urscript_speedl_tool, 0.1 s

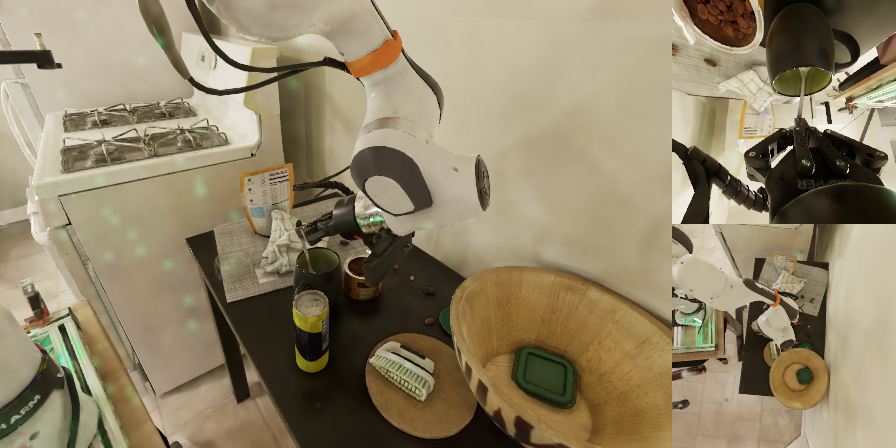R -54 356 529, -69 54 48, -59 -3 -81, 8. Camera 522, 1 54 84, 100 -2 0

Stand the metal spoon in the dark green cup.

speedl(in_tool([0.011, 0.000, 0.004, -0.02, -0.04, -0.04]), a=5)
rq_move(255)
